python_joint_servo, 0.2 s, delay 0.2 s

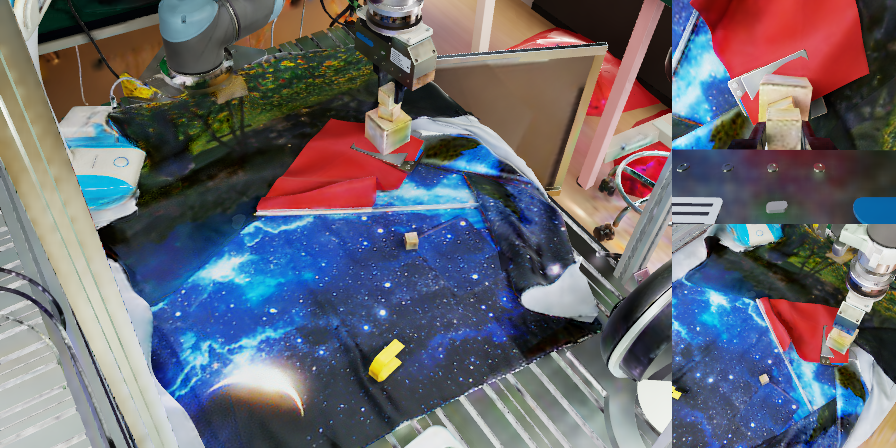R joints 15 -98 110 -101 -90 98, 374 216 130, 0 0 -100, -99 -14 0, 30. Camera 1196 -382 930, -57 34 -75, 51 86 0
arm.servo_j([0.259, -1.715, 1.928, -1.770, -1.565, 1.708])
arm.gripper.move(0.030)

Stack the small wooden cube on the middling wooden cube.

arm.servo_j([0.258, -1.713, 1.931, -1.773, -1.565, 1.707])
arm.gripper.move(0.050)
